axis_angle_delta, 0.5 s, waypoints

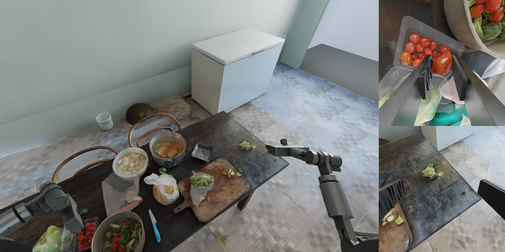R 711 -500 265, 73 1 -68, 1 -100 -1, 96. L 330 515 128, -18 -12 -98, -73 -65 22, 23. Base. Camera 61 -1 1091, 71 0 -71, 0 -100 0

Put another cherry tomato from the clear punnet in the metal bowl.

right position: 0.0 0.0 0.0
left position: -0.9 -6.6 2.6; rotation: 0.17 -0.09 0.98 28.5; gripper: 2.2
base: 0.0 0.0 0.0
